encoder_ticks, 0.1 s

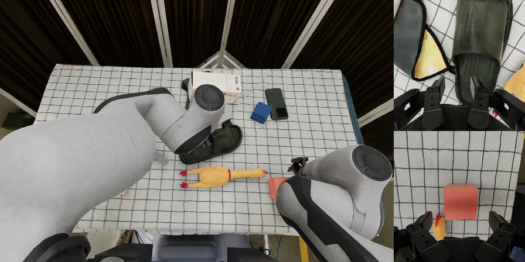R joints -11 -20 -4 -169 -3 149 30, 317 -328 134, 0 0 -100, -100 -4 0, 85. L joints -17 18 -13 -128 18 148 -27, 489 -18 99, 10 5 -99, -88 -46 -11, 40. Camera 216 -13 835, 36 0 -93, 4 -100 1
1925,1817,2001,126,2015,3739,2395,85,1858,2255,1902,588,2252,3736,1746,40

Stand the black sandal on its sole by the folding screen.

1925,1817,2001,126,2015,3739,2395,85,1858,2269,1903,599,2260,3740,1750,40
